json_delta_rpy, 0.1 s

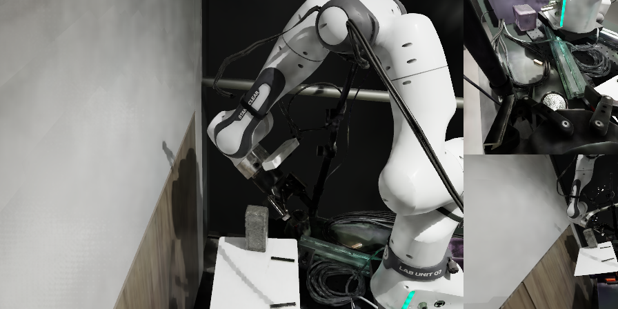R 223 -208 80, -73 38 -56, 44 90 4, 88. Camera 311 770 976, 9 -80 -59, -99 -11 0

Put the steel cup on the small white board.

{"arm": {"rotation": {"roll": -0.2, "pitch": -0.1, "yaw": 0.0}}}
